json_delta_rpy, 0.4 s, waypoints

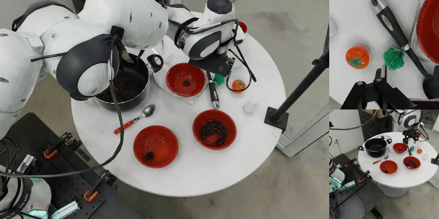R 760 -139 125, 15 -4 -99, -22 97 -8, 70. Camera 181 -385 950, 35 30 -89, 65 -76 0

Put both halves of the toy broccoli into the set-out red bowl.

{"arm": {"position": {"x": 15.4, "y": -10.2, "z": -6.6}, "rotation": {"roll": 0.4, "pitch": -0.3, "yaw": 0.0}, "grip": 0.79}}
